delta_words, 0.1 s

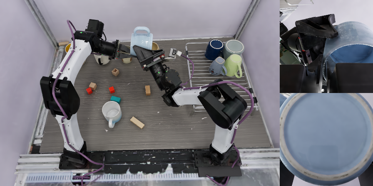R -38 626 563, -43 -39 81, 3 89 45, 89. L -54 643 555, 89 46 4, 26 -57 78, 6. Camera 942, -4 87 50, 100 5 0

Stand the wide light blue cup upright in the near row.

R right 17 down 19 near 41 tipright 1 L left 35 up 4 away 2 tipaway 3 cw 1 tipleft 1 close 6
